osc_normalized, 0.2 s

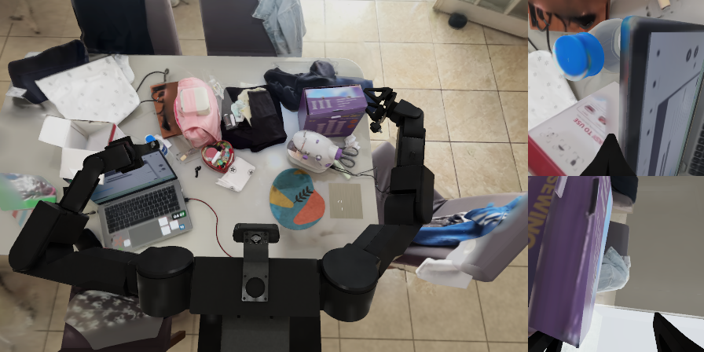R 619 -364 230, 58 79 -18, 11 14 98, 69. L 403 422 221, 47 14 -87, -81 -33 -49, 0. Camera 2 -17 1172, 32 0 -95, 2 -100 0

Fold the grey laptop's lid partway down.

[0.015, 0.030, 0.005, 0.000, 0.000, 0.000, -0.40, -0.125, -0.047, 0.023, 0.000, 0.047, -0.002, 1.00]
